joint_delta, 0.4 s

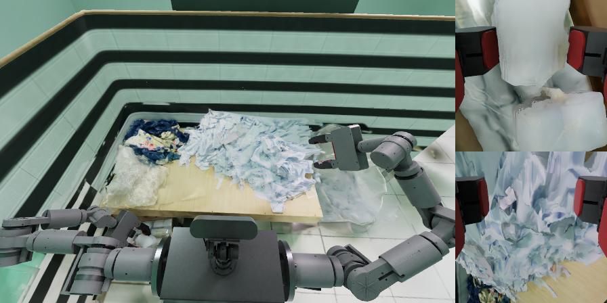R joints 41 33 5 -93 -79 -95 -65, 548 -456 664, 55 16 -82, -79 -22 -57, 106. L joints -90 1 154 -117 -69 30 77, 226 530 122, -3 -21 -98, -94 35 -5, 70. Camera -113 -12 1471, 63 1 -78, 3 -100 1

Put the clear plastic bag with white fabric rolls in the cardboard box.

L494518502491473499519536
